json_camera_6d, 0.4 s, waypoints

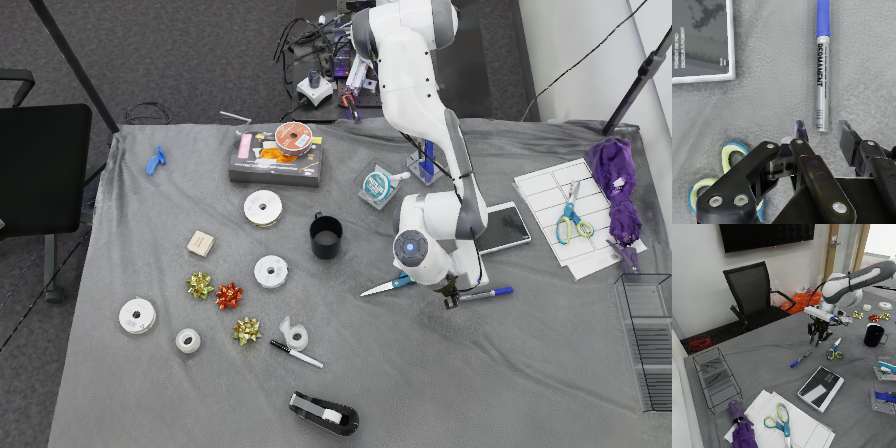R 283 155 1393, 41 32 85, 18 89 -42, 34. Camera 1381, 1 -45 -90
{"arm": {"position": [0.283, 0.155, 1.393], "rotation": [0.892, -0.327, -0.311, 0.180, 0.890, -0.419], "gripper": 0.034}}

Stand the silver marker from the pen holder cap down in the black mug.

{"arm": {"position": [0.276, 0.171, 1.395], "rotation": [0.835, -0.367, -0.410, 0.176, 0.884, -0.433], "gripper": 0.034}}
